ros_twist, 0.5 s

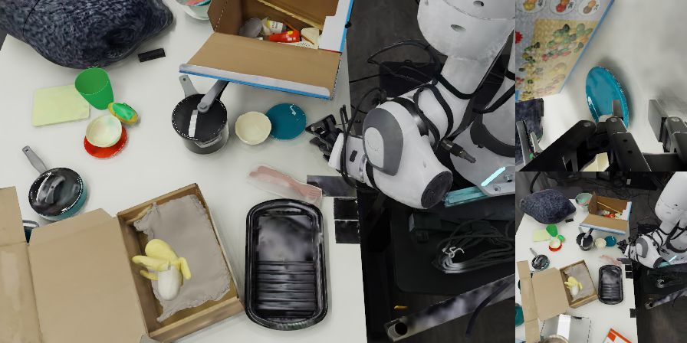R 370 -22 29, 52 -63 -57, -37 44 -82, 30. Camera 438 498 854, 6 -46 -89, -100 -7 -3

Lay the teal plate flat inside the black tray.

twist: {linear: {x: 0.004, y: 0.007, z: -0.002}, angular: {x: 0.00, y: 0.00, z: -0.03}}
gripper: {position: 0.029}
